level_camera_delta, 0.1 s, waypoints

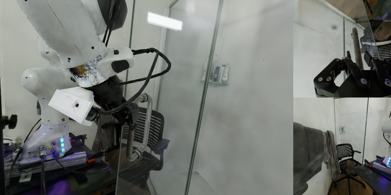R -40 141 399, 38 77 51, -78 -2 62, 39. Camera 545, 2 15 99, 99 -11 0

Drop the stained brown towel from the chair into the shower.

R500498495499498498516
